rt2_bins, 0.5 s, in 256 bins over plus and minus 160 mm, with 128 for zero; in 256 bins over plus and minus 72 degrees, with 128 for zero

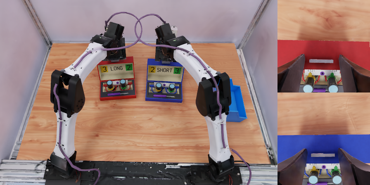R 508 -111 144, 64 -4 -77, -6 -100 0, 56. L 516 142 141, 63 7 -77, 11 -99 0, 60. Camera -184 -10 942, 53 3 -85, 3 -100 -2

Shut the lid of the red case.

0 128 128 128 128 128 128 100 127 128 128 128 128 128 87
